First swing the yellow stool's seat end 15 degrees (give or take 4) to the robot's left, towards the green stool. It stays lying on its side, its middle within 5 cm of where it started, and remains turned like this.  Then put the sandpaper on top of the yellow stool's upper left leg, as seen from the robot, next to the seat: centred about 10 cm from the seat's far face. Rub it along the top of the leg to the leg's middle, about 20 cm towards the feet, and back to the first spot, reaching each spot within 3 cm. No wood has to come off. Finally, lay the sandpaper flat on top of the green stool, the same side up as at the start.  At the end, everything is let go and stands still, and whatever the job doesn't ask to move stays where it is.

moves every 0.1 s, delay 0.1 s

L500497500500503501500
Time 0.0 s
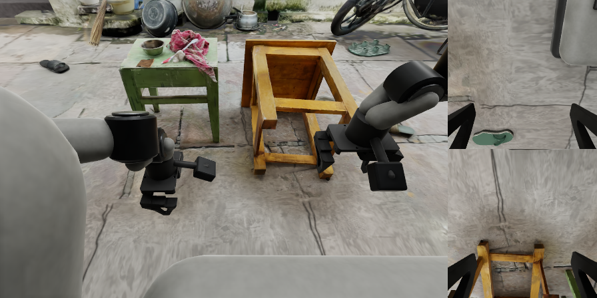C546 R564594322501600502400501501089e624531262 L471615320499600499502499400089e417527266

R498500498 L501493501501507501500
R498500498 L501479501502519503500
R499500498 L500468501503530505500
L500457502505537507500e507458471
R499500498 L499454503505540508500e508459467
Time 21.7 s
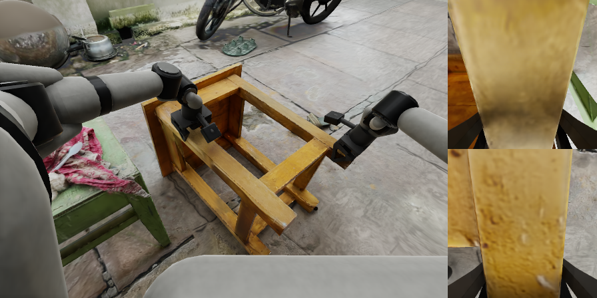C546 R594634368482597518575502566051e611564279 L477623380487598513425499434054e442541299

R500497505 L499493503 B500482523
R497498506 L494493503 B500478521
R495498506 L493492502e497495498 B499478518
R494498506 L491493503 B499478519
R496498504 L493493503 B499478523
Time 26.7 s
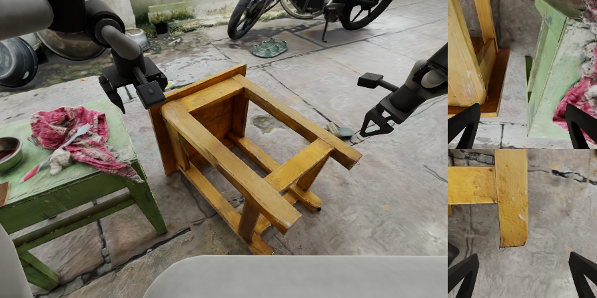C546 R603602365483596522576499565085e620546273 L449582360488598514420499440080e424514272

R502511489 L438502459501502499500
R499510492 L438502459501502499500
R500511493497500501500 L440503459500502499500
R500511493497501501500 L440504458500502500500
R500508494 L438505457500501500500
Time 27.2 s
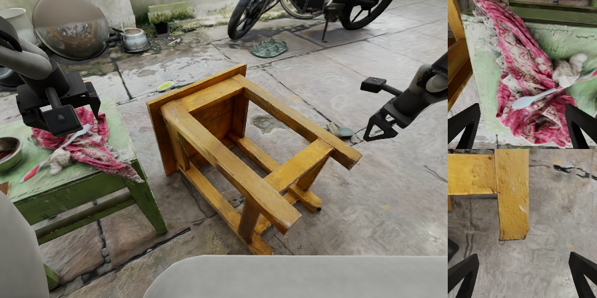C546 R604604363483596521576500565085e621545271 L420580341489598517416500445080e419508252

R500505496 L438507456499501499500
R501503498 L438507456499502499500
L442512459
L446515461500502499500
L460521468
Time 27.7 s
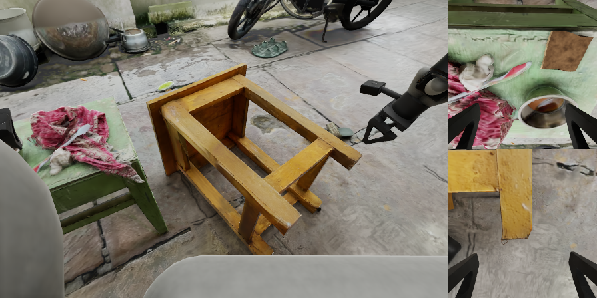C546 R604605362482596519576501565085e621546271 L389583320488598517414499449080e419506242

L472522476
L487518489
L495517495
L500511499
L501507500
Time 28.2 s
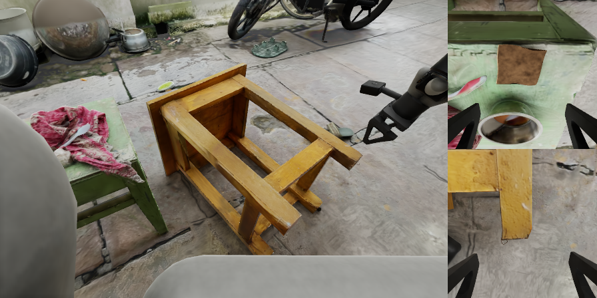C546 R604605362482597519576501565085e621546271 L378589312488598516414498450080e419507241

L501505500
L501505500
L501505500
L501504500
hold
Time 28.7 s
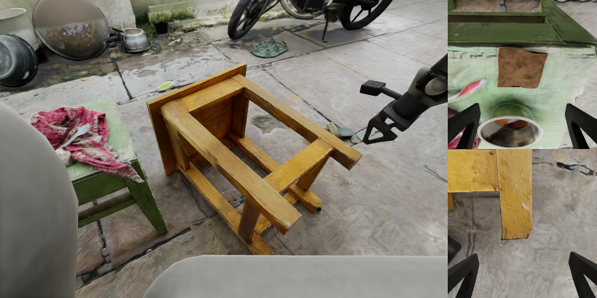C546 R605605362482597519576501565085e621546271 L379590312489598517414499450080e419507241

hold
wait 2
L500504500500504500500
L500509500500507500500
L502525500499510499500
L504537500499512499500
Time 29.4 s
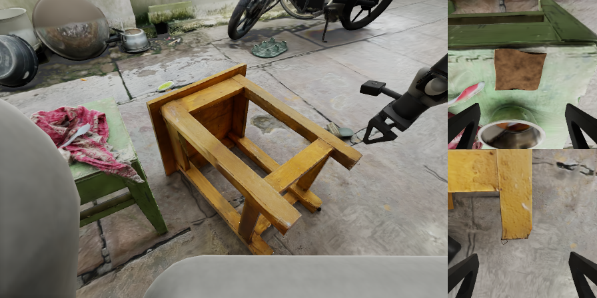C546 R605605362482597519576501565085e621546271 L378593312490598518411499455080e418508242

L505536499499508499500
L503527499
L501515501
L502510502
L501507500500500500494
